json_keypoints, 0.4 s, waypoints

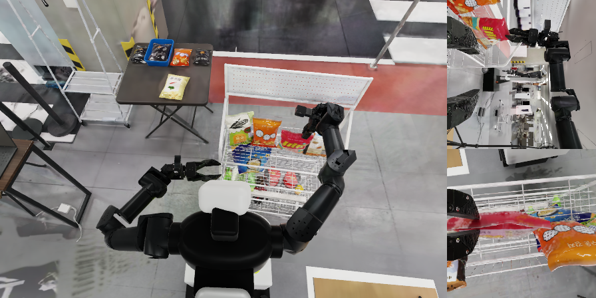R 608 -428 235, 10 17 -98, 97 -25 6, 16. L 372 31 286, 7 -100 0, -100 -7 -4, 54. Camera -185 2 1409, 52 1 -86, 0 -100 -1
{"right": {"points": [595.3, -448.8, 352.9, 590.1, -423.9, 234.2, 625.0, -433.0, 236.3]}, "left": {"points": [364.1, 151.2, 285.9, 335.5, 29.0, 284.9, 409.1, 34.0, 287.6]}}

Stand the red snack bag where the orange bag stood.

{"right": {"points": [609.0, -449.3, 338.0, 611.1, -428.6, 214.3, 678.8, -446.6, 233.8]}, "left": {"points": [361.4, 150.1, 283.7, 331.4, 28.2, 283.1, 405.6, 32.5, 285.4]}}
